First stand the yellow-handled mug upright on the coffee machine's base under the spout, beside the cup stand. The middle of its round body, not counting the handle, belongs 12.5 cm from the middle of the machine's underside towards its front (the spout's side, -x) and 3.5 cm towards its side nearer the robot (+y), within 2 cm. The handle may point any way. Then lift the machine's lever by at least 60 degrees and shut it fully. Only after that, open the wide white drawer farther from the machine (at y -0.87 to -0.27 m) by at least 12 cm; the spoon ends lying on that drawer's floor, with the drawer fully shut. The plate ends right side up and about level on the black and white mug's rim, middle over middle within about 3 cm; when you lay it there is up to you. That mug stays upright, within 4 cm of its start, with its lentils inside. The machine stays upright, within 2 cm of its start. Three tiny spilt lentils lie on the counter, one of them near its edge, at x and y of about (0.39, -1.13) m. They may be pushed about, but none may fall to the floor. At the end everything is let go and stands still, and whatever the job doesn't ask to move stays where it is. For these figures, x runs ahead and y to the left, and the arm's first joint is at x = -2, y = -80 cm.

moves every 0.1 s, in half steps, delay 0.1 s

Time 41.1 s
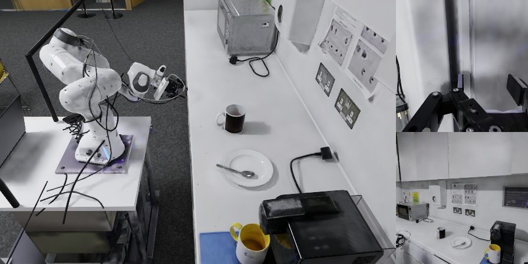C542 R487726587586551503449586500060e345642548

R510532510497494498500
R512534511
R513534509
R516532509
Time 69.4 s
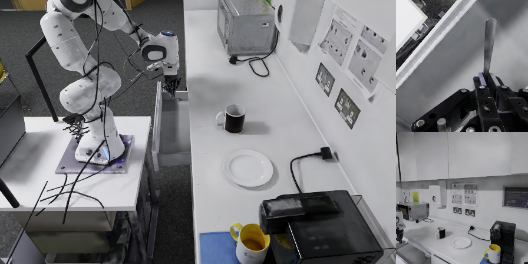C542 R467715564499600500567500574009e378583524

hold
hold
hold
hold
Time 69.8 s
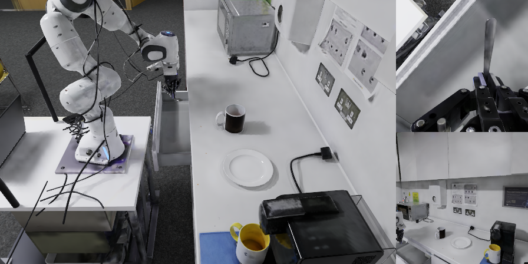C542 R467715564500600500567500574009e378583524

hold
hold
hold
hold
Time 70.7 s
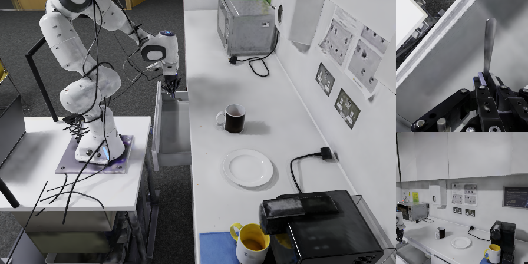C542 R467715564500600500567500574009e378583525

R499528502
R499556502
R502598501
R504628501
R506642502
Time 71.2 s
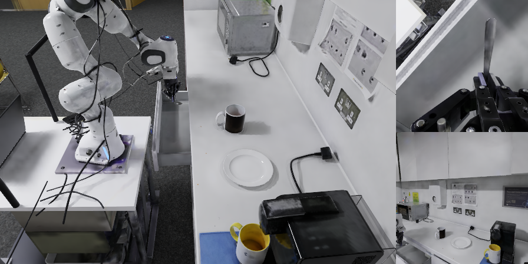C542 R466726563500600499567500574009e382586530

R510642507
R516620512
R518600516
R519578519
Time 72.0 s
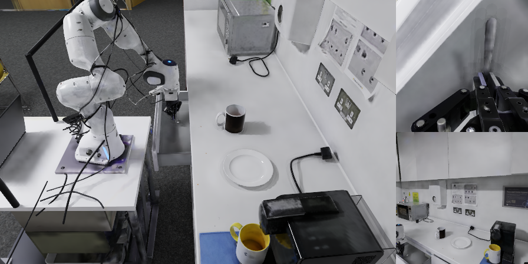C542 R466751561500600498567502574009e390601548

R511504523
R508502523
R508502523
R506502519
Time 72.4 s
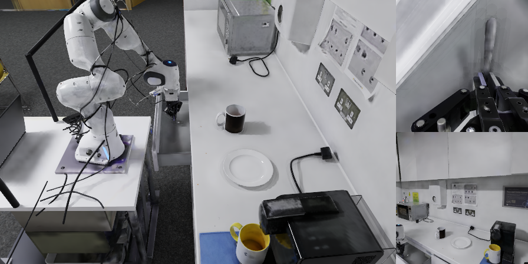C542 R467752562500600498567501575009e390602549

R503502512
R501500506
hold
hold
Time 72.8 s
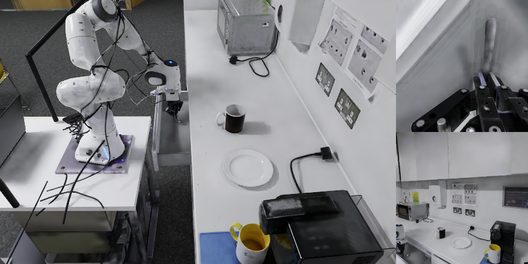C542 R468752564500600499567500575009e392602549

R497498500
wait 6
R497496500500502500517
R497496500500502500517
R497472500500502500517
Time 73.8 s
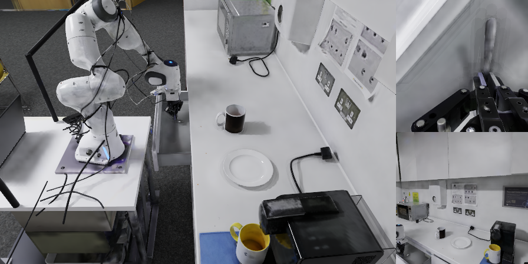C542 R467752564500600500567500575018e391601549

R497450498500502500508
R496416495
R490392493
R482360491
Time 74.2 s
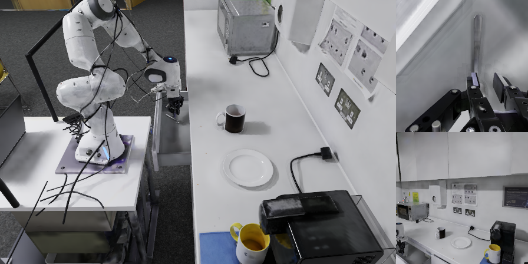C542 R470743565504600500566498575026e388596543

R474338491500504507500
R452340497500492507474
R446388495498490509474
R428398499495480506477
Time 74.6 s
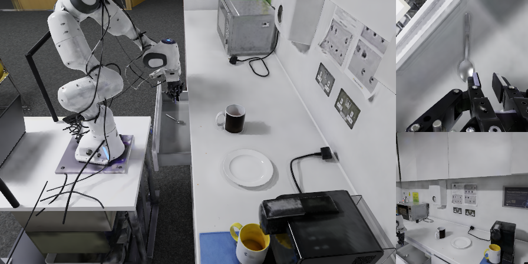C542 R469719567504600502563496578013e380586529

R406434510491458498487
R387450521488438489500
R369470533486420482500
R369480530484412478500
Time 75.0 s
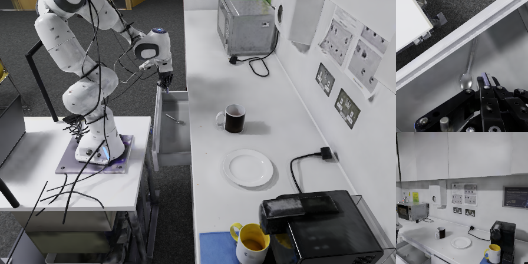C542 R452712573502600503541496591000e371581516

R393498523486416475500
R413514520490422473500
R454552508491446478500
R484584501493466485500
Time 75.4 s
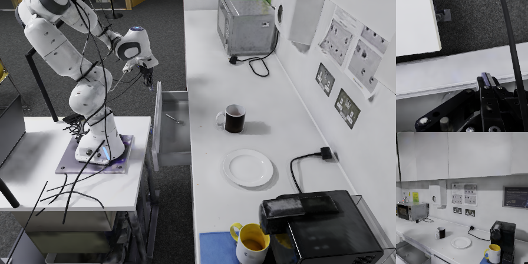C542 R434715578510599502502498600000e362582511

R521584495494484491500
R543570499500494497500
R557538507503498500500
R561514515
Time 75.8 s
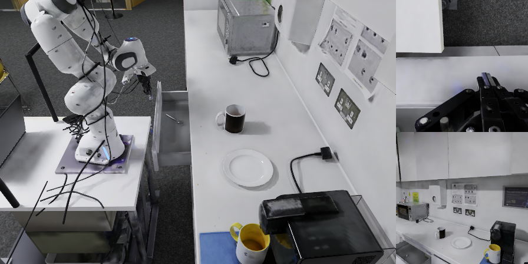C542 R437727575516599499495501600000e366584518

R569502521503498492500
R579498521503498485500e503526547
R607498520503500472500
R633498516501500461500
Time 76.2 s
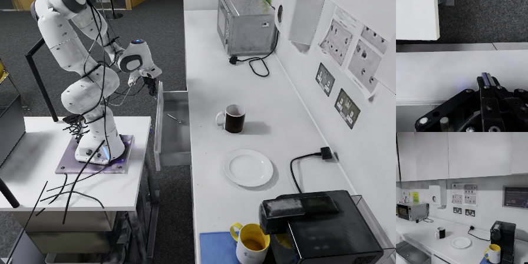C542 R444728577517599502495499600000e371585524

R652498513498500452500
R660498512497500443500
R660500512496500438500
R657502509495500432500
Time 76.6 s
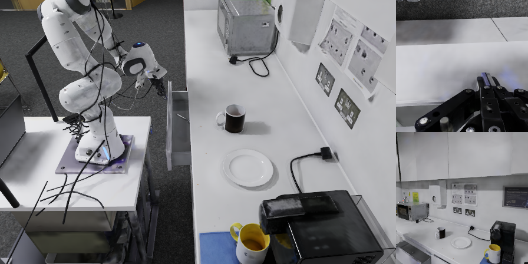C542 R460728578536593505495497600000e371591533

R650504509495500432500
R647508506495500429500
R627508507494500441500
R611510505494502451500
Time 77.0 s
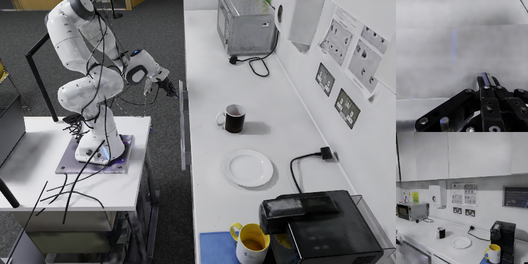C542 R477728579561579505494498600000e369603544

R586508504498502466500
R566508504499504477500
R551508505499504487500e515544533
R544506505500504493500
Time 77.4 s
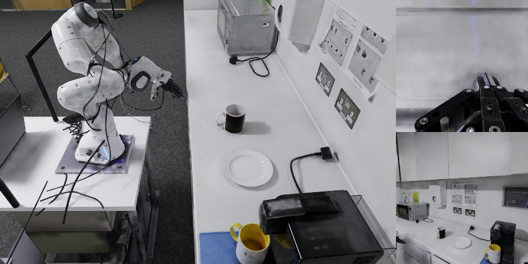C542 R485729579570571504495500600000e369612551

R540504507
R540504507
R537502507
R536500505496500495500
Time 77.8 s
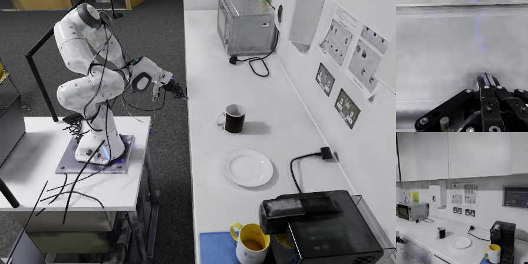C542 R486729580570571504495499600000e370613552

R536498505496500495500
R536498505498500493500
R536498505498500493500
R536498505498500493500
R536498505498500493500
R536498505498500493500
R536498505498500493500
R536498505496500495500
R536498505496500495500
R536498505496500495500
R536498505498500493500
R512496501498500493500e488520506
R486496499496500495500e454526496
R457468498496498509500
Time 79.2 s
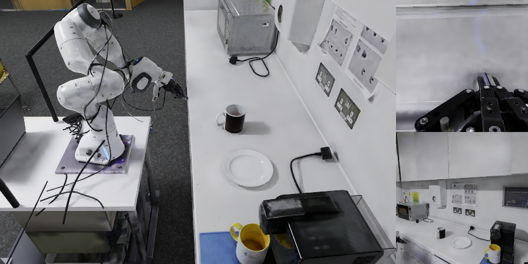C542 R486729580571571504495499600000e368613550

R429444495495498524500e393462419
R428408477496500539524e405420386
R433384463496500552524
R457366436496498556522
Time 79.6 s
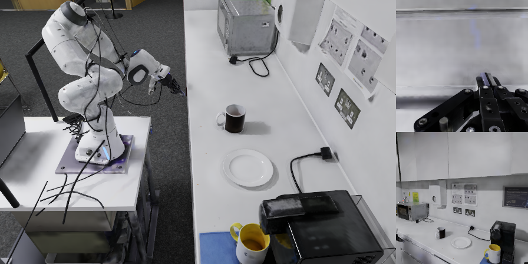C542 R479717579562578503496500600012e358607540

R479362410496498559512
R498366392496498559500
R504368386497498558500
R509374380500500550500
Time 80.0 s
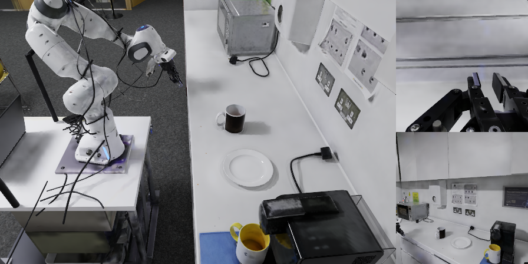C542 R479695566539592502496499600024e354593523

R513376378502502541500
R520386365506504529500
R522394355510508520500
R528410334514512508500
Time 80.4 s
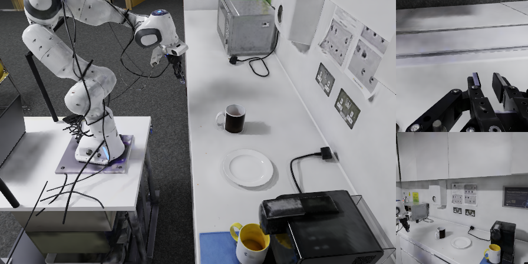C542 R483680546521598507500493600024e358586515

R529426315516516502500
R531444299519520494500
R530456291520522490500
R530462291523524489500
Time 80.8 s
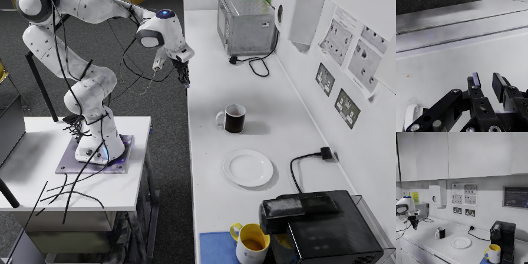C542 R491672518522596517511480597024e360584512

R532462295524524488500
R537464301525526486500
R542466305528526486500
R549474305532526484500
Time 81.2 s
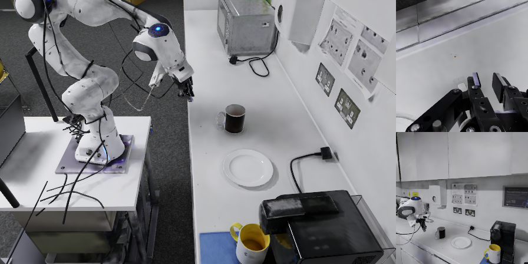C542 R495669486531592525523467592024e367580509

R562476305535528483500
R572488305539532481500
R580500303541534481500
R584520311546538482500
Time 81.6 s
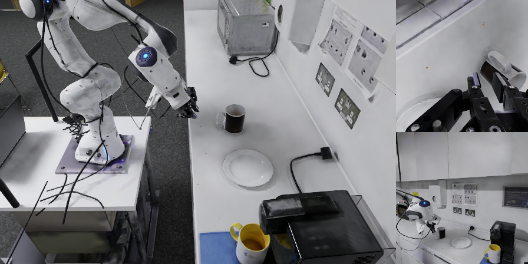C542 R501668458544583535534449579024e381574499

R585534317547538480500
R586554330551542478500
R589566339555544476500
R584566356553542475500
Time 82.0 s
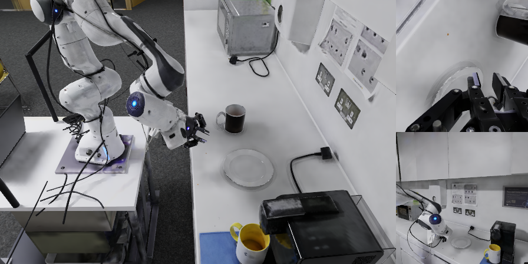C542 R511678433561568541544428553024e401572480

R581562363551538475500
R569542389541530478500
R559522414531520481500
R545494446518510486500
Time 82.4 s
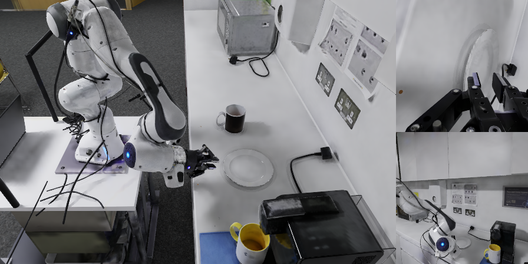C542 R519691416575553541546415526024e418576464

R531472471508504489500e522512487
R522458487503500490500
R518452496502498491500
R514454501502496491500
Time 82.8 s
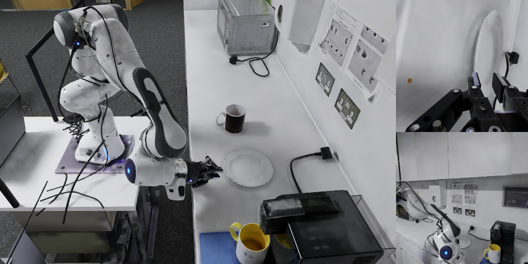C542 R521694412577550540545413522024e423579459

R513456502502496491500
R508462499500498493500
R503472500
R500482503
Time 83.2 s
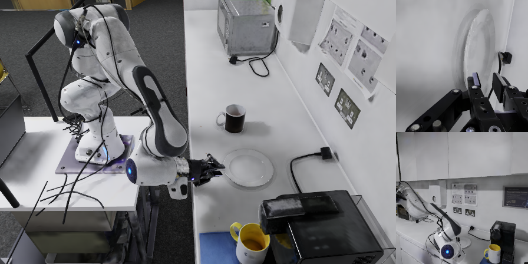C542 R523689412578547541542412522024e423579459

R499492504
R496500505
R496504505
R495504504
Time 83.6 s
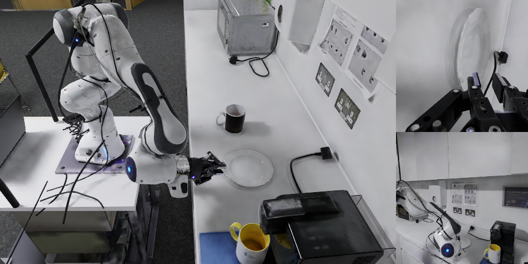C542 R523688412578547541541412523024e422579460

R495504504
R496502502
hold
hold
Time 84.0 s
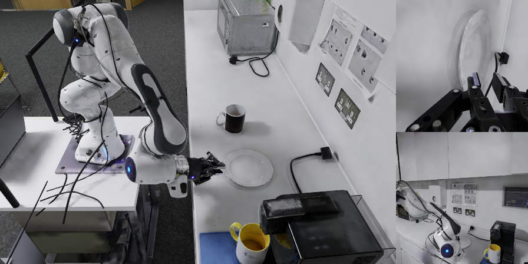C542 R523688413578547541541412522024e422579460

hold
hold
hold
hold
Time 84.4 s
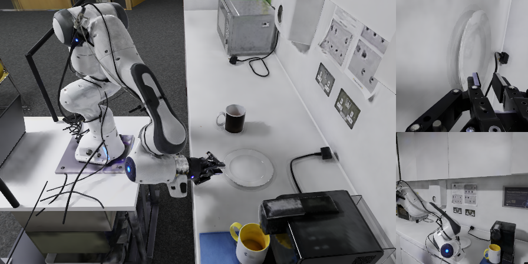C542 R523688413578547541541412522024e422579460

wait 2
R506524502
R512546504
R518564506
R522578507
R524578505
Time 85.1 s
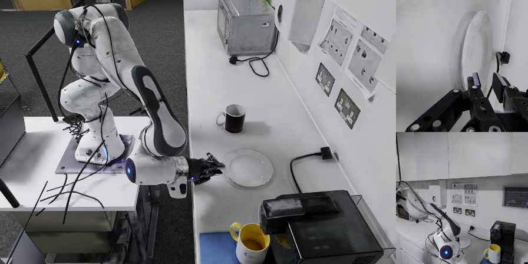C542 R523692414579546541542411519024e424580459

R523572502494498501500
R530554500493498500500
R537538500493498500500
R542526501493498500500
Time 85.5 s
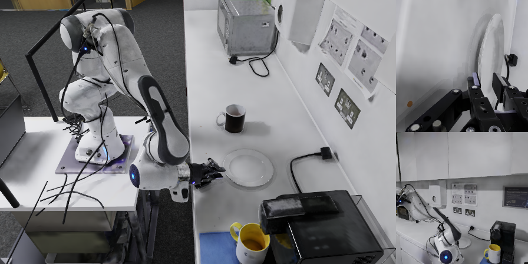C542 R524699416579546542542411518024e427582457

R545520503493498500500
R545520503493498500500
R545520503493498500500
R536522499494498501500
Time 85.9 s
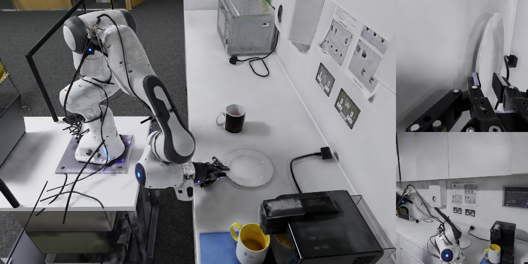C542 R529699418579546541542411519024e429582457

R528520496494498501500
R522520491494498501500
R520518490
R517518490
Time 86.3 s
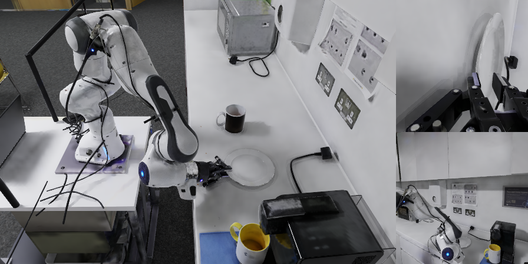C542 R530699419578546542542411519024e430583457

R517518490
R516518492
R512514494
R505510496
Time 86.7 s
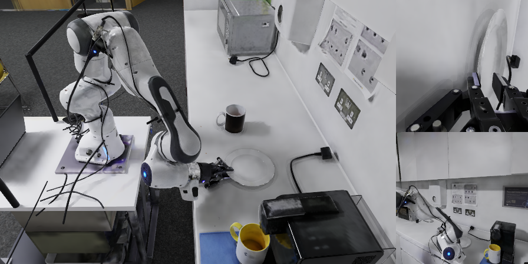C542 R532701418578547541542412521024e431584456

R500504497
R496502499
R494502501
R494502501
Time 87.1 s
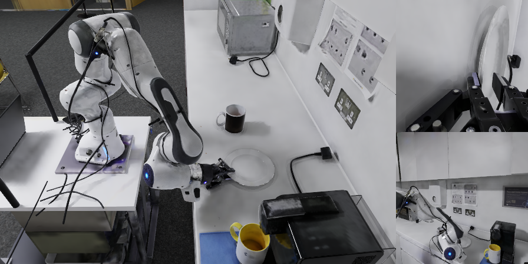C542 R533701418578547541542412522024e432584456

R494502501
R494502501
R494502501
R494502501
R494502501
R494502501
R498502503
R502502504
R505502506
R508502509
R508502509
R508502509
R507502508
R507502508
R507502508
R505502506
R502502504
hold
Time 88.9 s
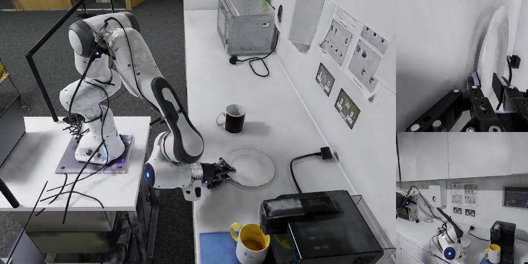C542 R534701418578547541542412522024e432584456

hold
hold
R502502501500500500476
R502500501500500500476
R502498501500500500479
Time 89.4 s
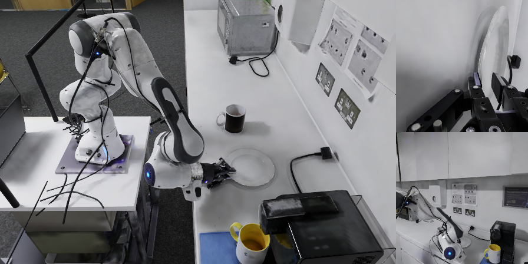C542 R534702418578548541542412522011e432584456

R500484500500498500488
R502464501506498489493
R502444501510498480493
R500420503515498473493
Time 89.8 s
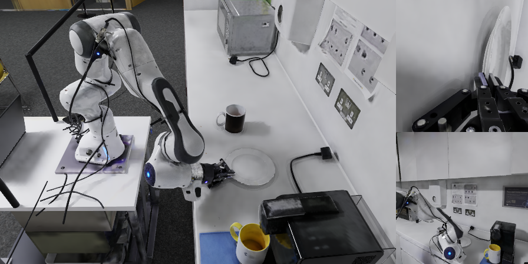C542 R534701419579546541541411521006e432585456

R497402500517498467494
R494384505514498471495
R493362512512500474495
R493338530508498479495
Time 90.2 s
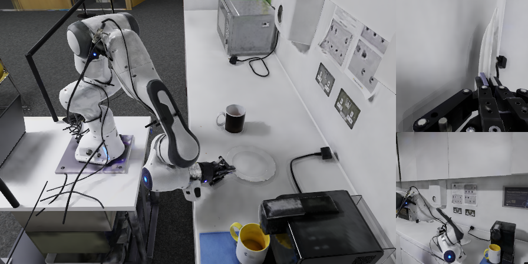C542 R534695419582537544533407517005e429583456

R490318547506498485495
R484326585508492489495
R476344617509484492495
R467386649508476496495
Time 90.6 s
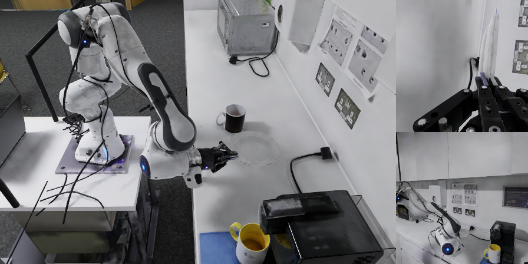C542 R536677427583532546527405517005e422578463

R462420666507470498495
R460444672506466499495
R460456672506464499495
R461458665507466498495
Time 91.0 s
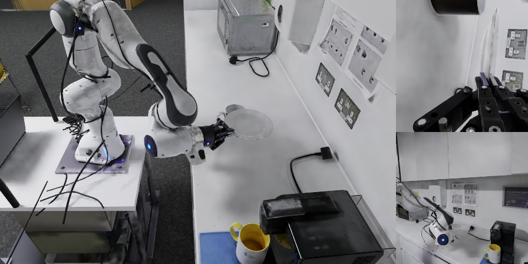C542 R533673451575532558525405521005e415574472

R462456656507466498495
R464454623506472495495
R468452593506478495495
R474450553505486494495
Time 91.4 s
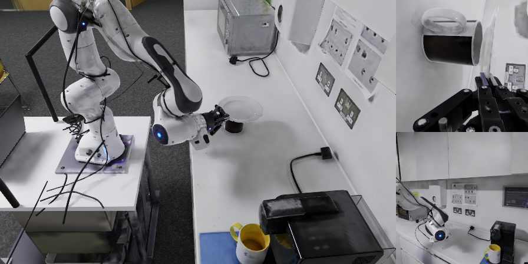C542 R530673471566533568523405523005e413573476

R478452526505490494495
R482452511505494494495
R485452507505494494495
R485452507505494494495
